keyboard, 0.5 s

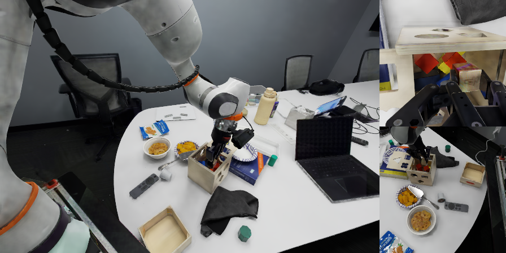R 108 509 446, -17 97 -16, -63 -23 -74, 33. Camera 644, 1 59 81, 100 -2 0

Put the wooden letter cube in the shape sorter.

> a4 f23 s3 x32
